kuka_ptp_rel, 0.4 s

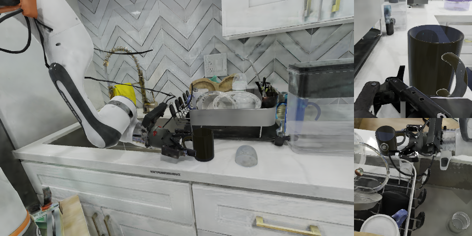R joints 9 6 5 -150 -106 109 -22, 511 -98 283, 57 -79 -20, -81 -58 -2, 82. Camera 185 -481 566, 52 78 -33, 80 -59 -12

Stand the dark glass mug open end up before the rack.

PTP_REL {A1 0.16, A2 0.35, A3 0.12, A4 0.22, A5 0.29, A6 -0.63, A7 0.08}
GRIP(87.2)
